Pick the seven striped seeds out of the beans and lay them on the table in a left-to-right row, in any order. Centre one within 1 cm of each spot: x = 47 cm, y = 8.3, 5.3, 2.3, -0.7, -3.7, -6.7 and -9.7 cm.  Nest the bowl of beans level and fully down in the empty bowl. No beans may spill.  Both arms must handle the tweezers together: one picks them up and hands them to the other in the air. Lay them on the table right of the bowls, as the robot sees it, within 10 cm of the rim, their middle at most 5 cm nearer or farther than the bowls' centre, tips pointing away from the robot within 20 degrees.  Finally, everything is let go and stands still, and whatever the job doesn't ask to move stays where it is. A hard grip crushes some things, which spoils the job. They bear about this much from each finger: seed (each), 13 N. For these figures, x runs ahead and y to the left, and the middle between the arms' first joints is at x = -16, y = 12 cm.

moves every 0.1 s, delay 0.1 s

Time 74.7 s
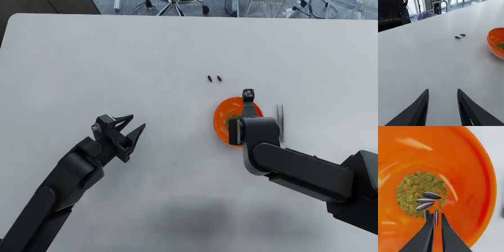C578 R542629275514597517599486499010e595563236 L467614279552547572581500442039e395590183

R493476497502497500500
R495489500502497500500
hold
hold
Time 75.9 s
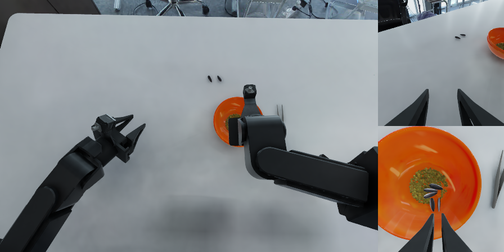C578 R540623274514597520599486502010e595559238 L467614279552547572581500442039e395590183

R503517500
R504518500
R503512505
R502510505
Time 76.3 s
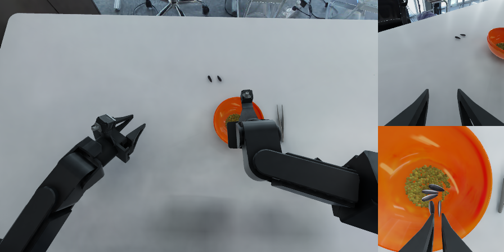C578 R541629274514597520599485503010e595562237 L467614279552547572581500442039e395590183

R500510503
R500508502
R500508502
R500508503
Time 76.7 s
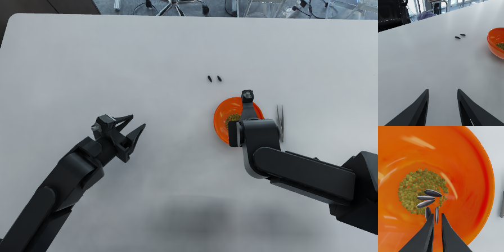C578 R542631275514597520599485503010e595563236 L467614279552547572581500442039e395590183

R500510502e497503500
R499508502
R498504502
R497502503
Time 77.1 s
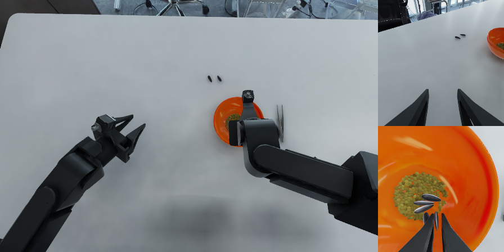C578 R543633276514597520599485502010e595564236 L467614279552547572581500442039e395590183

R496501502
R496501502
R496501502
R496501502
R496501501
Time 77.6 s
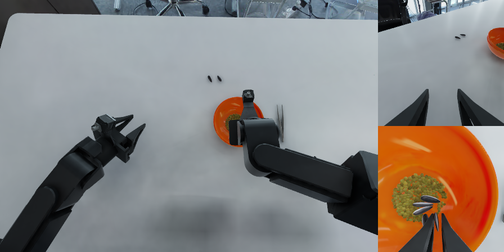C578 R542633276515597520599485501010e595564236 L467614279552547572581500442039e395590183

R497501500
hold
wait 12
R501500500500500500506
R503500500500500500506
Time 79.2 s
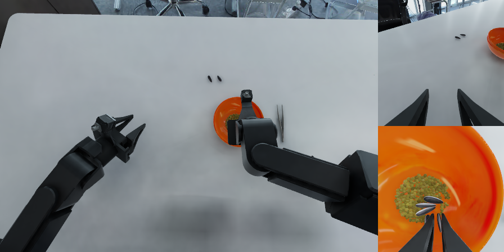C578 R542634276514597520599485502012e595564236 L467614279552547572581500442039e395590183

R503500500
R503500500
R503500500
R503500500
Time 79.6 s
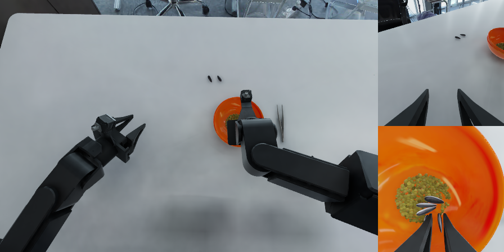C578 R542634276514597520599485502015e595564236 L467614279552547572581500442039e395590183

R503500500
hold
hold
R501500500500500500492
R501500500500500500492
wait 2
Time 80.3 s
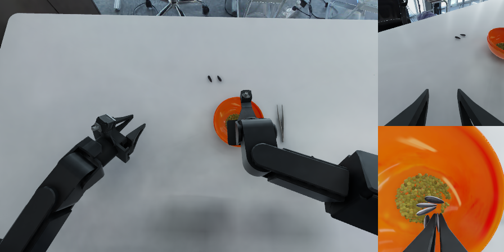C578 R542634276514597520599485502004e595564236 L467614279552547572581500442039e395590183

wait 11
R500496501
R500493502
R500487503
R499483501
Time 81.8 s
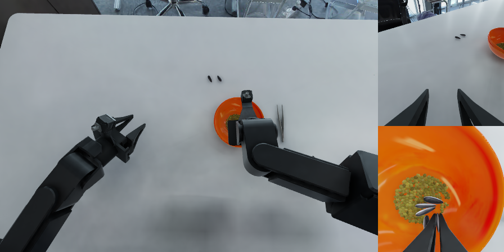C578 R542634275514597518599485501004e595563236 L467614279552547572581500442039e395590183

R494471500
R491463497
R491473499503497501500
R495488502502498501500
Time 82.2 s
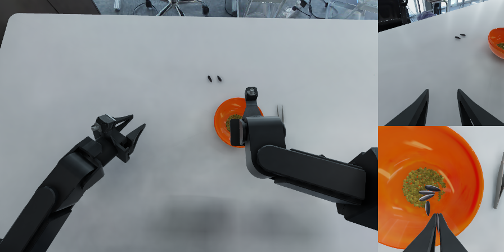C578 R541624274513597519599486501004e596559238 L467614279552547572581500442039e395590183

R499497501
R500497502
R500497502
R499497503
R499498501
hold
R496489513501495502500
R494479526502490503500
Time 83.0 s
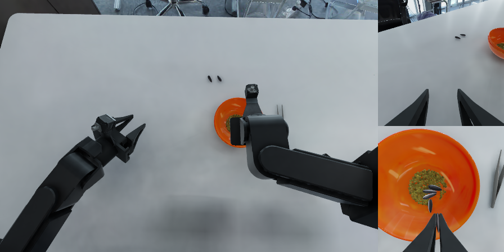C578 R539623274512597519599487506004e596556239 L467614279552547572581500442039e395590183

R495481549502491504500
R496487568503493504500
R497497574503496503500
R489500570501494504500
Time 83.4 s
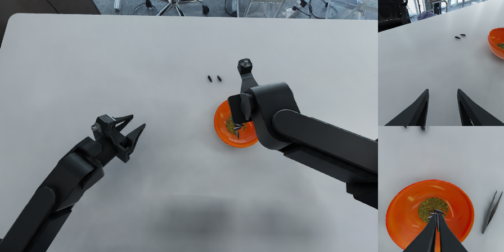C578 R537619295503597522597492523004e593552242 L467614279552547572581500442039e395590183

R489499569501494504500
R495499570502496503500
R500513551502497502500
R503527532501498502500
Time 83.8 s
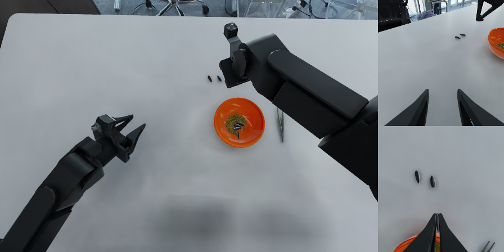C578 R531620319494597525593496537004e581550247 L467614279552547572581500442039e395590183

R504537513499498502500
R504544502498499501500
R500535495
R499522496
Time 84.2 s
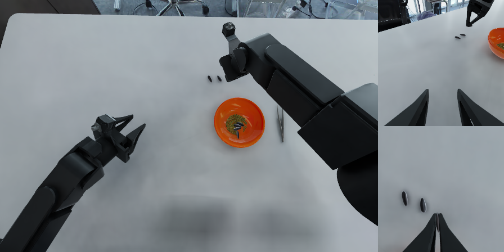C578 R533633323490596525592499540004e573553249 L467614279552547572581500442039e395590183

R496510500
R495508500
R494505500
R495504499
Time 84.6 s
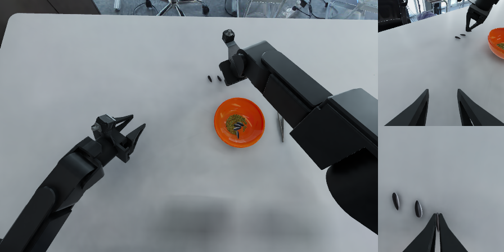C578 R533635323490596525592499539004e570555248 L467614279552547572581500442039e395590183

R494503498
R494503498
R494503498
R494503498
R495503498
R497502499
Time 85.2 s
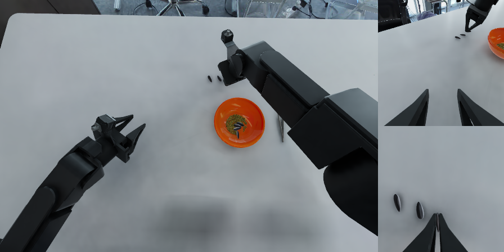C578 R532635323490596525592500540004e570555248 L467614279552547572581500442039e395590183

hold
hold
hold
hold
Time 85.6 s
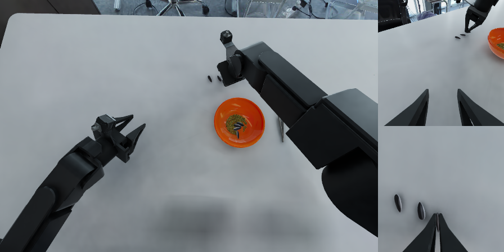C578 R532635323490596525592499540004e569555248 L467614279552547572581500442039e395590183

R500500500500499501512
R500500500500499501512
R502500500500501500507
hold
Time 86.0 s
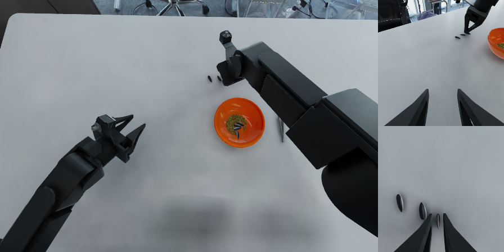C578 R532635323489596525592500540015e569555248 L467614279552547572581500442039e395590183

hold
hold
R500489500
R500479500
R499459500501503500500
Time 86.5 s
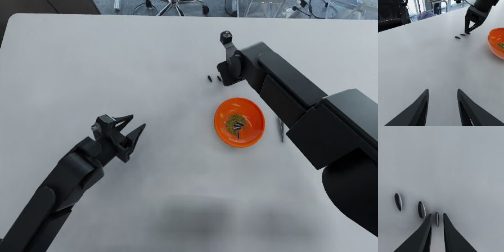C578 R532635321491597523592500540015e572554248 L467614279552547572581500442039e395590183

R502445500500507500500
R499446482502507502510
R498459461503509502510
R498482438500506502505
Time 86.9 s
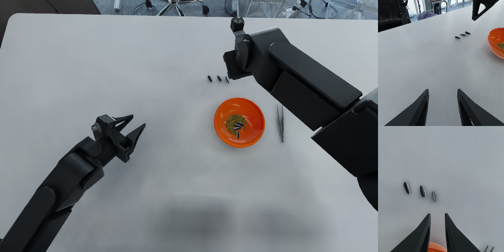C578 R536617315497597524598498521024e583551246 L467614279552547572581500442039e395590183

R496499428498504502500e538523476
R496502428498505501500e530524477
R497498430499507503500
R500496440500506501500
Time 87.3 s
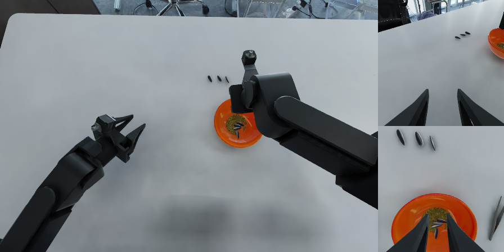C578 R538619288500598521600498507024e596558238 L467614279552547572581500442039e395590183

R502499445500505501500
R500512464
R500523481
R503525498
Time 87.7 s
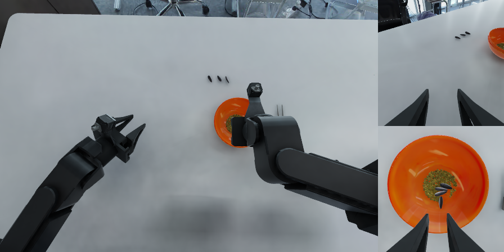C578 R537622272499598521600500504024e600563233 L467614279552547572581500442039e395590183

R505524505
R505517507500503499500
R502510505
R497503504
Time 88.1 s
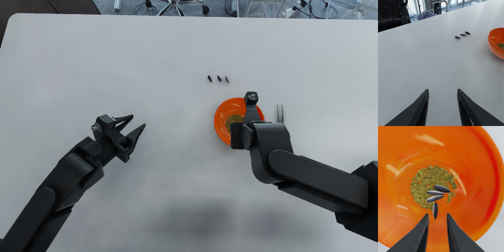C578 R539630273501598521600498502024e600567231 L467614279552547572581500442039e395590183

R498500503
R498499502
R498499502
R498499502
R498499502
R498499502
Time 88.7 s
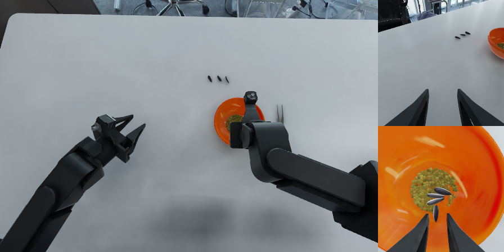C578 R539631274501598521600498502024e600568231 L467614279552547572581500442039e395590183

hold
hold
hold
R499502500500500500491
R498505500500500500491
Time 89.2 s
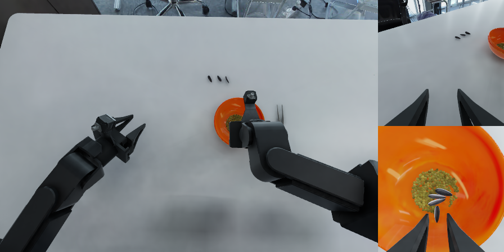C578 R539631274501598521600498502020e599568231 L467614279552547572581500442039e395590183

R498505500500500500495
R499507499
R500507501
R500507500
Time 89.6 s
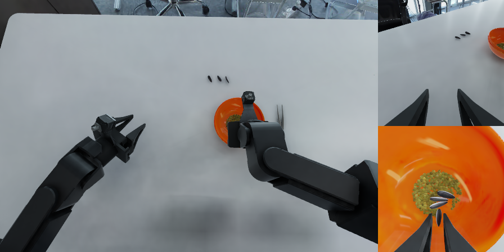C578 R538633275501598522600499502015e598569231 L467614279552547572581500442039e395590183

R501504500
hold
hold
hold
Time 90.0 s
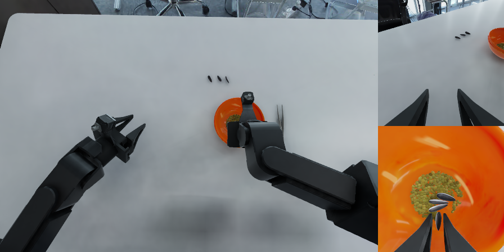C578 R538634275501598521600498502015e598570230 L467614279552547572581500442039e395590183

R500501500
R500502500
R500502499
hold
R499501499499500500493
R499501499499500500493
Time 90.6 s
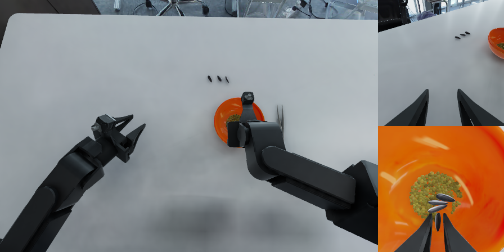C578 R538634275501598521600498501012e598570230 L467614279552547572581500442039e395590183

hold
hold
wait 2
R500497501
R501493503
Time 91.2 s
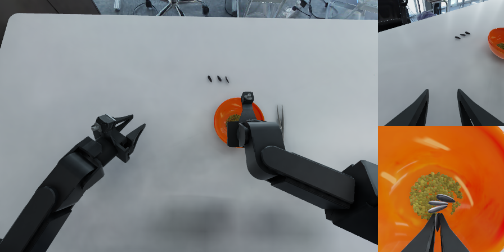C578 R538634275501598521600498501006e598570230 L467614279552547572581500442039e395590183

R501487503
R501484500
R501471499
R500462495502498501500
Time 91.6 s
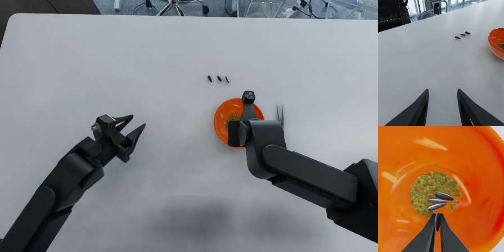C578 R538630274501598518600499499006e598568231 L467614279552547572581500442039e395590183

R502472498503498501500
R505487500
R505497499
R505497500
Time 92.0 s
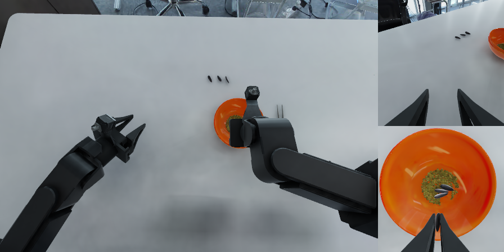C578 R537623273500598520600500501006e600564233 L467614279552547572581500442039e395590183

R505497500
R505497500
R504498499
R502499500
hold
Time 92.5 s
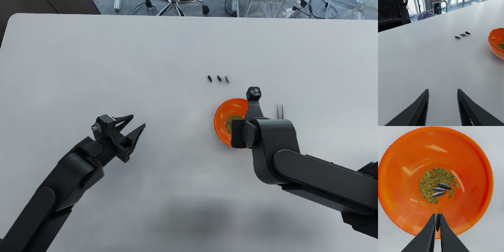C578 R538623273500598520600500501006e600563233 L467614279552547572581500442039e395590183

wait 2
R501489513501495500500
R501478526501491500500
R505479551503492500500
R508490568503493500500
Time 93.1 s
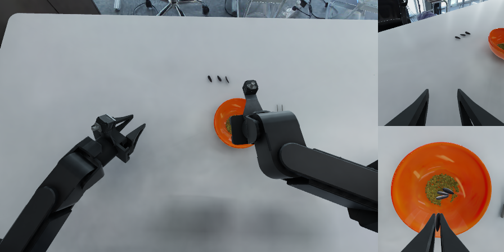C578 R536619278497598521599500514006e601560234 L467614279552547572581500442039e395590183

R510501572501495500500
R505501572501495500500
R503498572502495501500
R504500571501496501500
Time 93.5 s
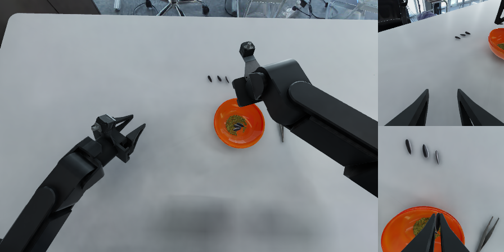C578 R538619307493597523595499532006e593553241 L467614279552547572581500442039e395590183

R507516551500498500500
R507529533500499500500
R505539513499498500500
R504543503499499500500
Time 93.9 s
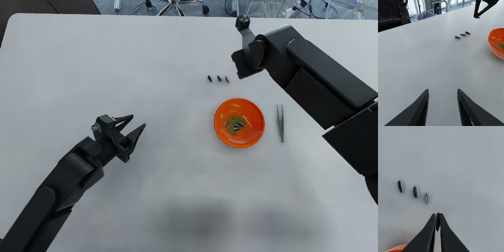C578 R540624323489596526592499539006e582552246 L467614279552547572581500442039e395590183

R501537495
R499525495498500499500
R496511500
R494509500
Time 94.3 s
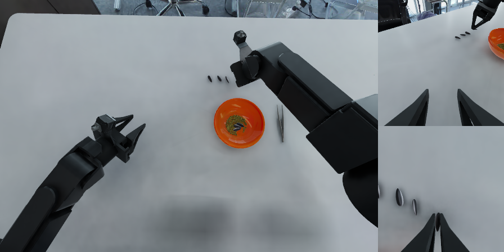C578 R541635322489596525592500540006e578555246 L467614279552547572581500442039e395590183

R494505500
R494503500
R495502500
R494502500
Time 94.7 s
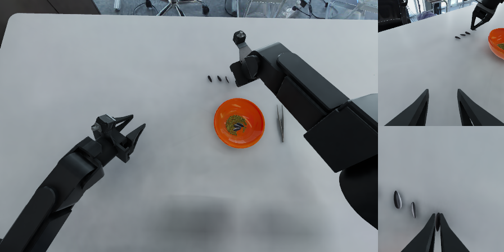C578 R541635322490596525592500540006e577556247 L467614279552547572581500442039e395590183

R494502500
R493502499
R495501499
R498501499
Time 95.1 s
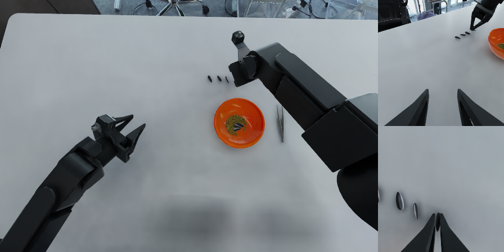C578 R540635322489596525591500540006e576556247 L467614279552547572581500442039e395590183

hold
hold
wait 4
R500501500499500500509
R499501500499500500509
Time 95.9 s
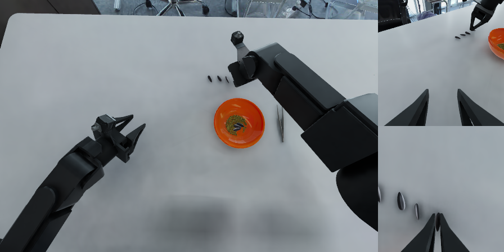C578 R540636322489596525591500541009e576556247 L467614279552547572581500442039e395590183

R500500501500501500506
hold
hold
hold
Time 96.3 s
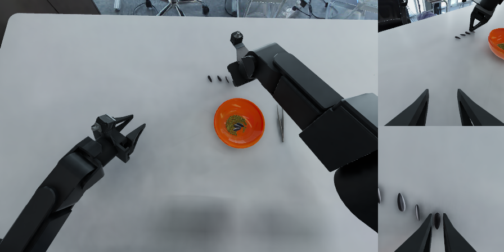C578 R539636322489596525592500540014e576556247 L467614279552547572581500442039e395590183

R501489500500498500500
R501480500500497500500
R500462501502487501500
R503449504502478501500
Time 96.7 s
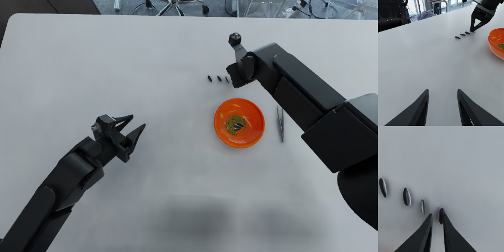C578 R538633319487597520587502549014e579553247 L467614279552547572581500442039e395590183

R506448499504474500510
R506459489504472500510
R505482470502469499506
R506497463501470498500
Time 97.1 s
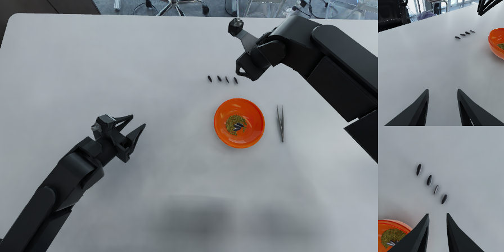C578 R539616315478596517560499580024e589545245 L467614279552547572581500442039e395590183

R504499459501469499500e527501487
R503498460502469500500e524501488
R500499459500471502500
R503499459501470500500
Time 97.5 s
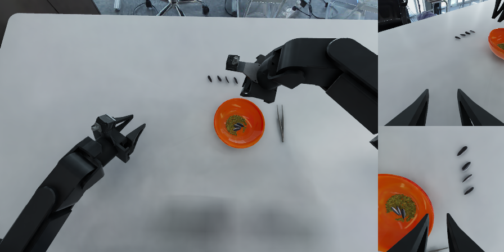C578 R539617298474596507518498598024e598544242 L467614279552547572581500442039e395590183

R503498460501469500500
R504498460501470500500
R502501469501475500500
R499504475501480500500
